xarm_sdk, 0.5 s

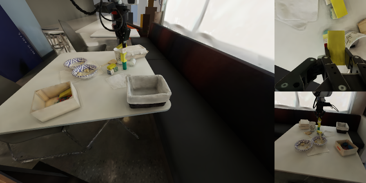R 721 -251 165, 0 1 -100, 58 82 1, 29. Camera 191 -487 329, 70 18 -69, 27 -96 3
arm.set_servo_cartesian([721.4, -251.1, 165.0, 179.6, 0.0, 144.6])
arm.set_gripper_position(283)

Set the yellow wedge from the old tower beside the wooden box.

arm.set_servo_cartesian([705.1, -250.9, 192.2, 180.0, -0.2, 144.9])
arm.set_gripper_position(2)
